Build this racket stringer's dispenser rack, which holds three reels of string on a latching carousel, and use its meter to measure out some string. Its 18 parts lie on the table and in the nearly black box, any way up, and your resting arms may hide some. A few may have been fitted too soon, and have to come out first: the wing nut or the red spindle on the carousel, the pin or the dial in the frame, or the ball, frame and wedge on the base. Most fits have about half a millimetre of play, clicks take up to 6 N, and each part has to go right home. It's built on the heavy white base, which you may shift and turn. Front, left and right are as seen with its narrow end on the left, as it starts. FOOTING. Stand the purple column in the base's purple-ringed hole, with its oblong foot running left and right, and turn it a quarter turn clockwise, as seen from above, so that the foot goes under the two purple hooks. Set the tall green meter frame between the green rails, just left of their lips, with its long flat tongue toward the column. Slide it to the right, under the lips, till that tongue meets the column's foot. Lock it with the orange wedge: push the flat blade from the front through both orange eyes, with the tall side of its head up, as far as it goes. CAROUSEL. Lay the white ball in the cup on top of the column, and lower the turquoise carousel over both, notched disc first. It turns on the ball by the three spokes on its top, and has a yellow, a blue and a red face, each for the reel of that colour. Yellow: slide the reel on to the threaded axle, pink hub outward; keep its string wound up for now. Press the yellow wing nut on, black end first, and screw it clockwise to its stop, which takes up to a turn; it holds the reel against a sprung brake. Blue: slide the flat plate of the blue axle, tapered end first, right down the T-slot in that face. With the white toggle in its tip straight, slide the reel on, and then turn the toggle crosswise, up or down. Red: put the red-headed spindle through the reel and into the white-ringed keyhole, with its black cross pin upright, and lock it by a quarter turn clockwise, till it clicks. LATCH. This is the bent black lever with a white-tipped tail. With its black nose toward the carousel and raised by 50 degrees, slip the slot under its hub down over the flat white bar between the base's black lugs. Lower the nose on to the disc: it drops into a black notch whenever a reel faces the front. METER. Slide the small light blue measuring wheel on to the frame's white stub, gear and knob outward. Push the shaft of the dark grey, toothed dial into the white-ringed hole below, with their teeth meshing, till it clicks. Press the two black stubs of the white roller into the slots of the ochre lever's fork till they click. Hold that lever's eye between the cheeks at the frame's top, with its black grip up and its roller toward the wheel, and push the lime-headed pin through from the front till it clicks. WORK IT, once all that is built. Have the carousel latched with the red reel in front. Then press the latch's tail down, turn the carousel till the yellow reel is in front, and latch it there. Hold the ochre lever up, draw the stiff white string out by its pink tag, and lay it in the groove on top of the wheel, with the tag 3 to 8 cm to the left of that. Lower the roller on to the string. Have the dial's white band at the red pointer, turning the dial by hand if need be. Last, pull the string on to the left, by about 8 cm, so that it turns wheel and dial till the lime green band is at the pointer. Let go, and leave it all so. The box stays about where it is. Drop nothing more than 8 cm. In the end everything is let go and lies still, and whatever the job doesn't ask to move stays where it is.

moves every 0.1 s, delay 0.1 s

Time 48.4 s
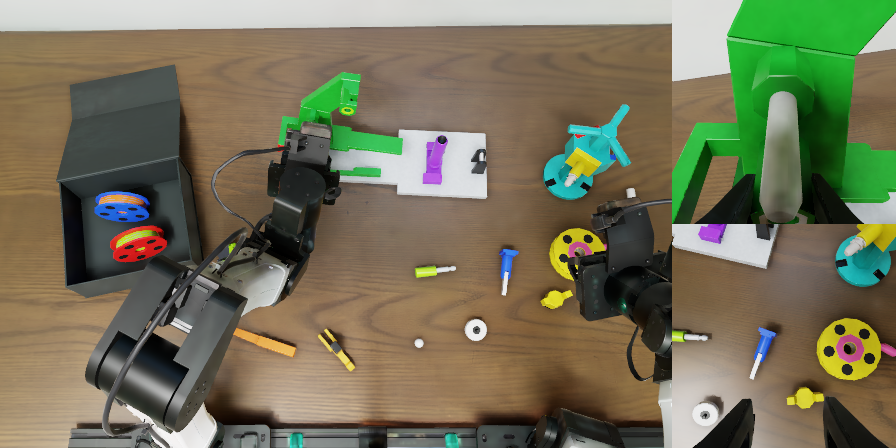C570 R577677302488582556598500520033 L486697355507532594599510490024

L504510500505497489490
L504498503505497492490
L505495504505498493490
L506493505505498494490
